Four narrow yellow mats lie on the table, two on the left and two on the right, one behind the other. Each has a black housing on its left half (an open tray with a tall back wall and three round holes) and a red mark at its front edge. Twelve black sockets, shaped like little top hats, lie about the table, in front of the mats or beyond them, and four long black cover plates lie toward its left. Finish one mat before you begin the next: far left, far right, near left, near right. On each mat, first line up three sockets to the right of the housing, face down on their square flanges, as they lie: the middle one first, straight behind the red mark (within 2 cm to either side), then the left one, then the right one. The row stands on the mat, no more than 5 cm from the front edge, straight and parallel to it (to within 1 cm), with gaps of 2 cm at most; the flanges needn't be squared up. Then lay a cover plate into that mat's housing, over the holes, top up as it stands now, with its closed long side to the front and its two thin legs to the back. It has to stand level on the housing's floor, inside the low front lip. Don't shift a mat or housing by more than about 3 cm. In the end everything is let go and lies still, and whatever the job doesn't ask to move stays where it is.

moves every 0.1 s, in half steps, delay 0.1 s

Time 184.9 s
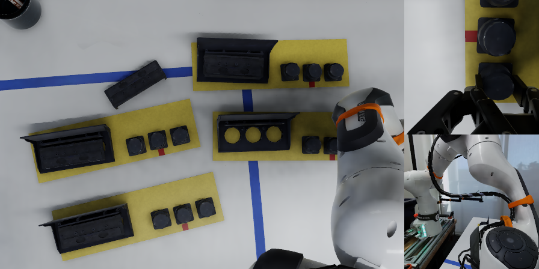C585 R606739259500600500502500600040e535593210

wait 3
R499504496
R500510494
R500510494500500500529
R501508496500500500529
R501504498500500500529
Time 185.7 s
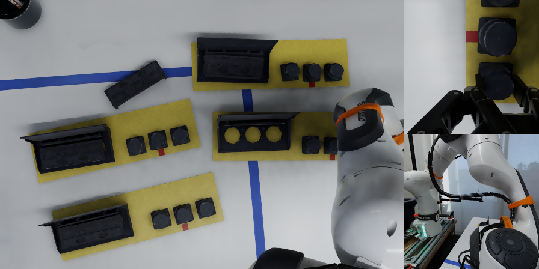C585 R605739258500600500502500600044e535594210

R500502500502500501522
R500502500502498501512
hold
hold
hold
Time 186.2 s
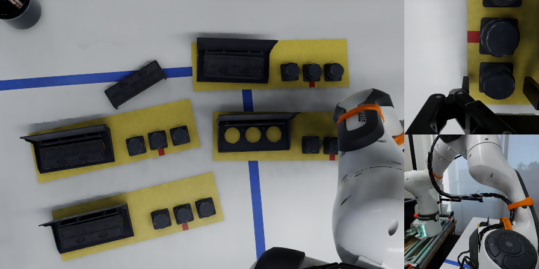C585 R605740258499600499502501600069e536594210

hold
hold
hold
hold
hold
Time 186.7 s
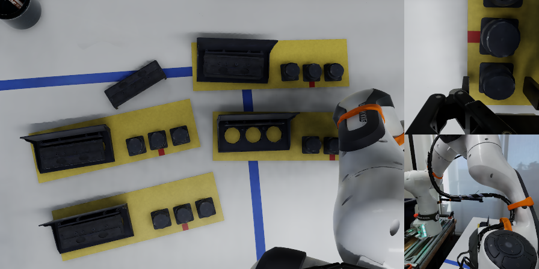C585 R605740258499600500501500600069e536593210

R496478501
R492458498
R454428485501498498514
R416402466499496498514
R364404445494490498512
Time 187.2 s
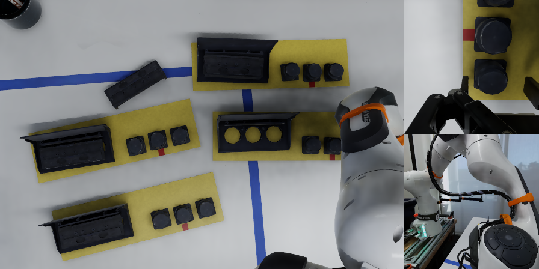C585 R604734259500600502500498600081e533589207

R325416428492486498500
R302440419490484497500
R297460416490484497500
R299476423490484497500
R306484431493482496500
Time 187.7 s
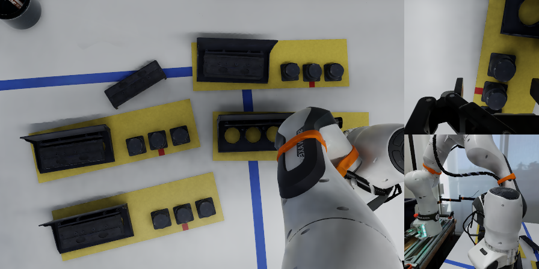C585 R574725252501600499488501599083e519575196

R311490449493482496500
R313494462493482496500
R317496486493482496500
R322498506493482496500
R329500533493484496500
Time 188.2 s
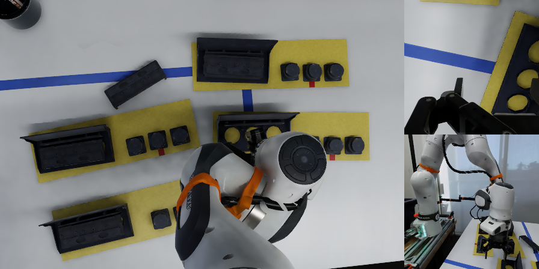C585 R537725248502600495473505596083e506570186

R335502553493484496500
R347506578491484495500
R357512595490482493500
R369518611488482490500e433572548
R376524623489482489500e434588558
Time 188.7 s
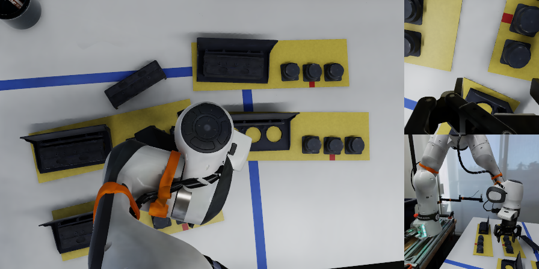C585 R504724260501600495459506591083e494574185

R383528633489484489500
R392532640488486490500
R406534636489490489500
R418536631491494489500
R439538605491498489500
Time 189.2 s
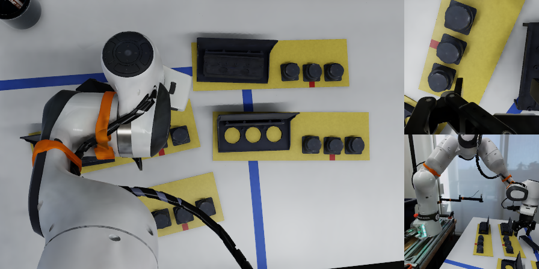C585 R478725286503600492447509584083e485589195

R454538581493502490500
R478532550493504488500
R493522525495504488500
R502514509495504488500
R504508499494504490500
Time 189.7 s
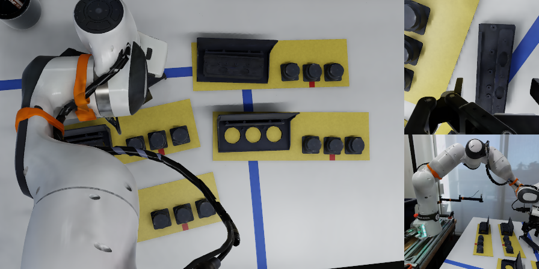C585 R471730297503600491446510584083e483600202

R507504496494504490500
R508504494494504490500
R507504496496504493500
R505504497497504495500
R504504499
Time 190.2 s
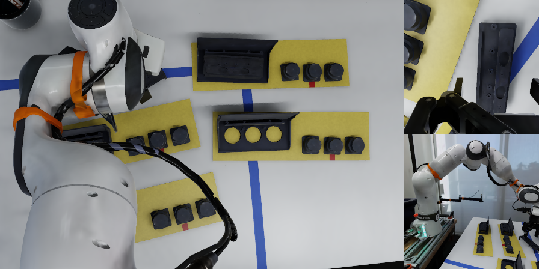C585 R472730296507599488448513584083e483602202

hold
hold
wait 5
R497512503
R496524507
R495534509
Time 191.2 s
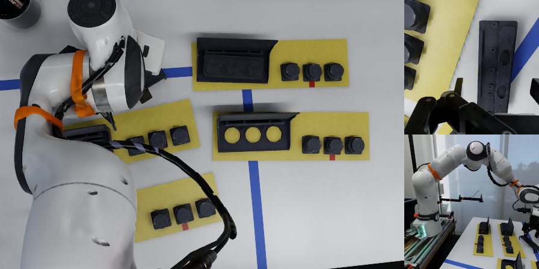C585 R473731296508599488448514584083e483603203

R496542507
R496540501
R495534496
R492524500
R491518504503502505500
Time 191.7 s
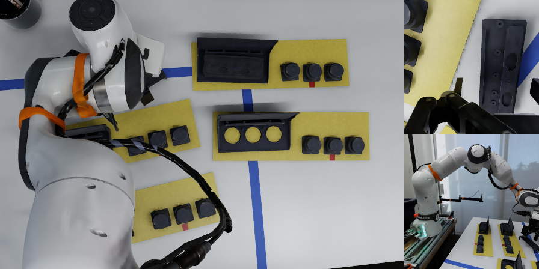C585 R474737295510599486448517584083e482607204

R490512507505502505500
R489512509505502505500
R489510509505502505500
R489512509505502505500
R489512509505502505500
R489510509505502505500
R489510509505502505500
R489510509505502505500
R490510507505502505460
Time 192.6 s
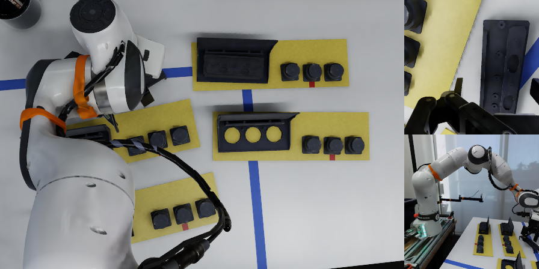C585 R473738296509599487448516584083e482607204

R493506504503502505460
R498504501501500502460
R500500500500500500460
R501498498500498500460
R501498498500498500460
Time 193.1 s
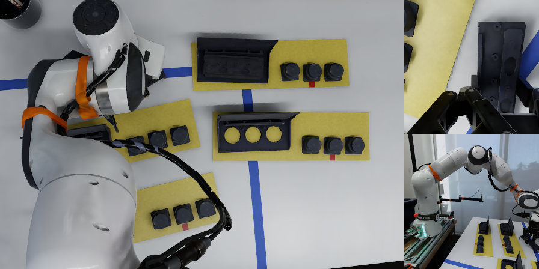C585 R472739296507599488449514585050e482608205

R501498498500498500460
R501498498500498500460
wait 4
R504480495
R508460492
R536428477501478502490
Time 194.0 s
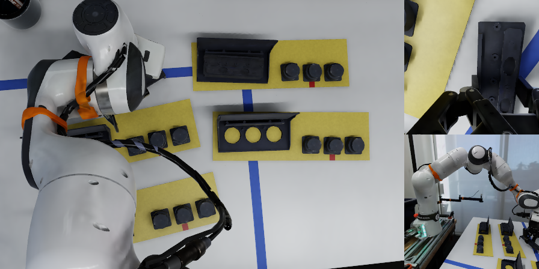C585 R472738297507599489448513584049e483605204

R564400458503458505490
R591394434504428507490
R605398415504406507490
R611414400504392507490
R613426395506386508490
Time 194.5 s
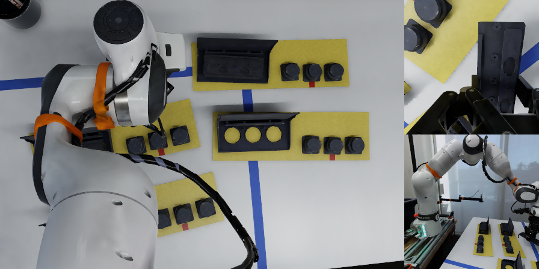C585 R486724293507600496417508555049e489590198

R611438392507382506490
R611442394507380504490
R608446395508380502490
R607448399510380501490
R607448401511380499490
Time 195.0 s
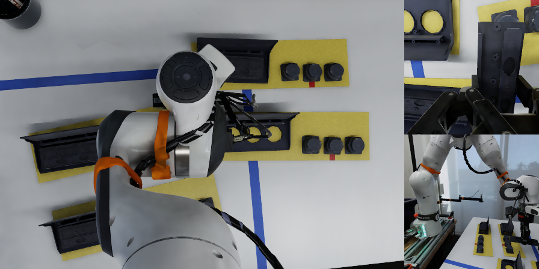C585 R508717278505600505401506484049e505573189

R606450405512380495490
R600450410512384493490
R592452416513390491490
R582456423513400491490
R575458432513408489490
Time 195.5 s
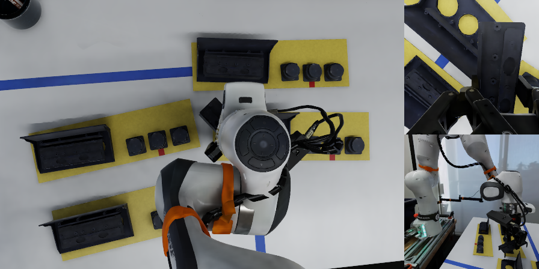C585 R528711264502599515436512424049e519563179

R566464442511420489490
R560468448511428489490
R550494464511432489490
R544518477511434489490
R530546496509446490490
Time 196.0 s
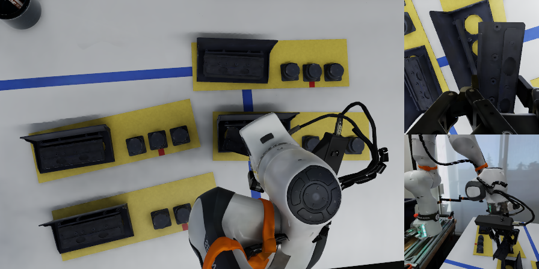C585 R539709256500598522479521405049e527560174

R522564510507458491490
R512578522504470493490
R510584532502476494490
R506582539501486496490
R505580543502492499490
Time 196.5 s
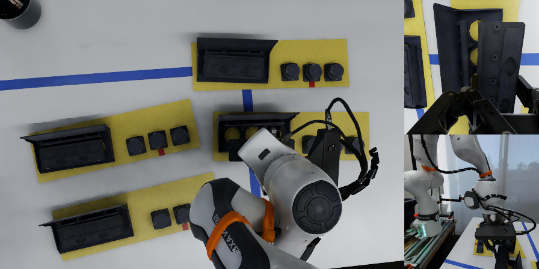C585 R542719256500597524499524403049e531565182

R503570542
R504562538
R505550535
R503540532
R503532528
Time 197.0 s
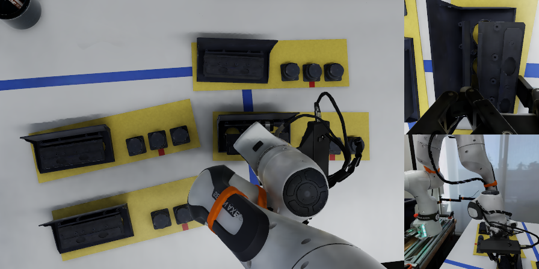C585 R542731260500597524501524403049e535573193

R501524525
R503516519
R501510517
R502506515
R503502513
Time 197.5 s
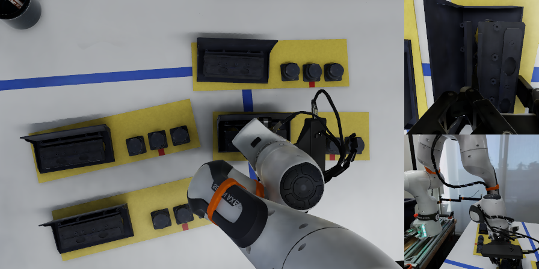C585 R542734262500597524501524403049e536576197

R503502513
R503502513
R503502511
R502502507
hold
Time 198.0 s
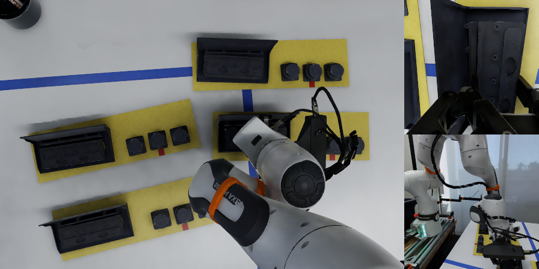C585 R542734263499597525502525403049e537577197

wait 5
R498500501
R495502503
R495504503
R495506503
R495506503
R496506501
R496504501
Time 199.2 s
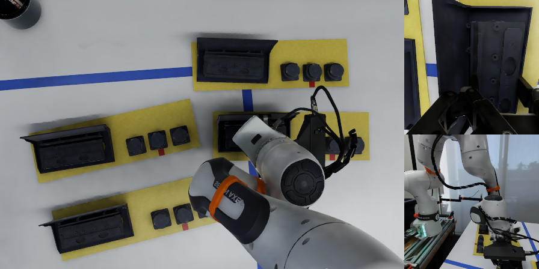C585 R542735264499597525502525403049e537578198

R498504501
R498504501
R498504501
R498502501500502500514
R498502501500502500507
R498500501500502500507
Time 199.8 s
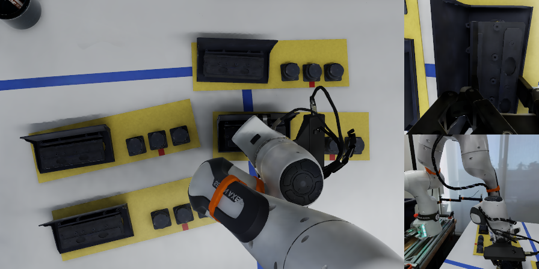C585 R542735264499597525502525403054e537578198

hold
hold
hold
hold
hold
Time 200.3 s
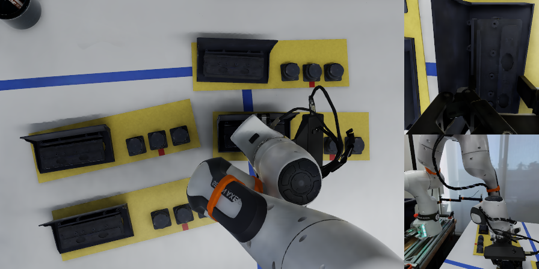C585 R541735264499597525502525403056e537578198

R504500499
hold
hold
R499492496
R500486494
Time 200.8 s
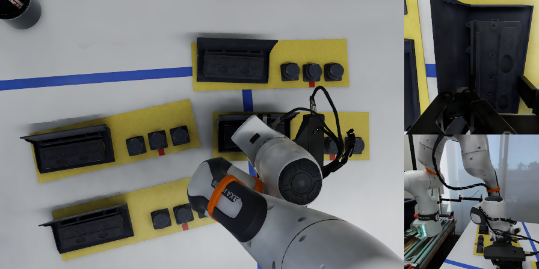C585 R542735264500597525502526403056e536577197

R500468485
R500452477
R499432466
R498416456
R495408453
R495404453
R493416459495500503523
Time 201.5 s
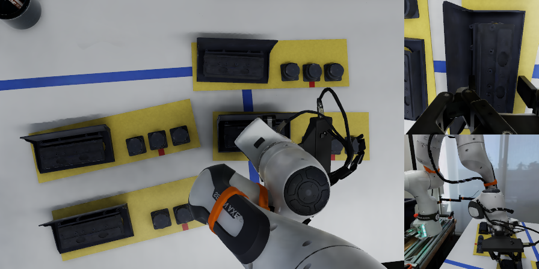C585 R543724262501596527502527404056e534571190

R492428460495500503523
R493450467495498503521
R492470469495498503511
R495484474
R494490476
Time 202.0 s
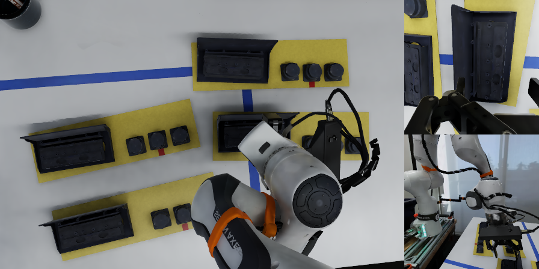C585 R542716260500596527502527404080e531564181

R495492480
R495492480
R496490484
R497492489
R500494494
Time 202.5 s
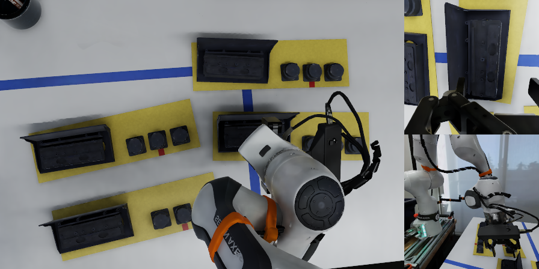C585 R542716258499597525502525403080e531563180

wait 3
R501504502
R501504502
R501504502
R501504502
R501504502
R501504502
R501504502
R501504502
R501502502
R501502504
R499502504
R499500504
R498500506
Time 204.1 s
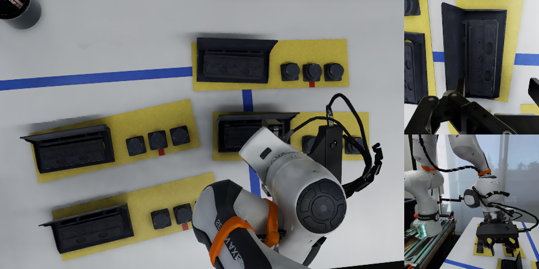C585 R542715257499597525502525403080e530563179

R498500506
R499500504
hold
hold
hold
hold
